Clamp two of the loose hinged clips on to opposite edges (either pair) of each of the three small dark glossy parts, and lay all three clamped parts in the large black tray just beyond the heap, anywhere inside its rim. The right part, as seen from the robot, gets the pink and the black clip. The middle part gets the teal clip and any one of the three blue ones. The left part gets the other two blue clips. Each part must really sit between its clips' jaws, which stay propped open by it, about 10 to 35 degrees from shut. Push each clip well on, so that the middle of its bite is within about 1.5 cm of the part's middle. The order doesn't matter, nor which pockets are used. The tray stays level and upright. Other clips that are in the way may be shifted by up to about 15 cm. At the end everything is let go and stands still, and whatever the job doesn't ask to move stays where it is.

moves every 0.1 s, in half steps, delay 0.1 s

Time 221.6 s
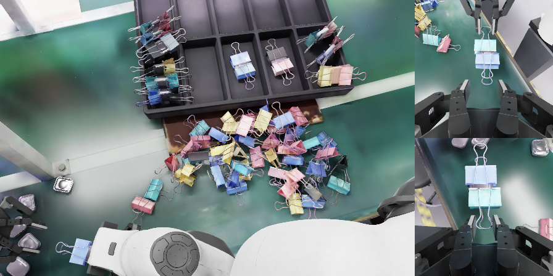C568 R450710265454588505518503598025e557583249 L411700274562578488484498401040e390618167

R541434518492516490490 L496486492
R549430539491522489490 L496486492
R553428554489526488490 L495486494
R551442545491524489490 L493488495
R556460556490524490490 L493490495
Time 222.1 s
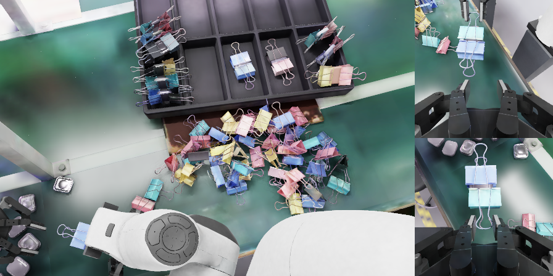C568 R453700274458590507527505596025e564578249 L411699273563577487484497401040e390617167

R560476561490524490490 L495494497
R562488565490524490490 L497498498
R562492572490524490490
R561492574490524490490
R559492573491524492490
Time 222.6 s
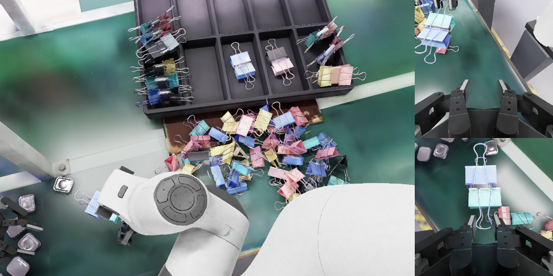C568 R461698288462592510540507591025e569576251 L410699273562577487483497401040e390616167

R559490573491522492490
R556490573491524492490
R555490572490524490490
R552488572488524492490
R548488575490524493490
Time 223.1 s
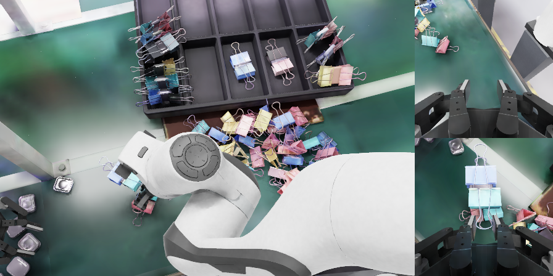C568 R469698305468594512552507585025e571575255 L410699273562577487483497401040e390616167

R545488575490524493490
R545488575490524493490
R542490576490524493490
R541492575490524493490
R540496576490526493490
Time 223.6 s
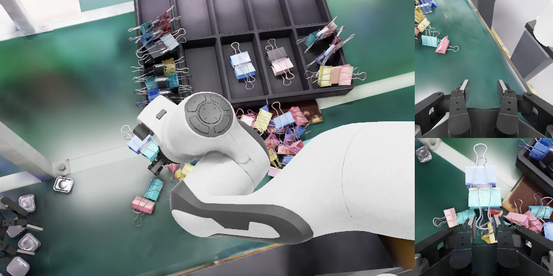C568 R478697322472595514563507578025e573575258 L410699273562577487483497401040e390616167

R537498577492526494490
R536502578492526494490
R535502580492526494490
R534502582492526494490
R534502582492526494490
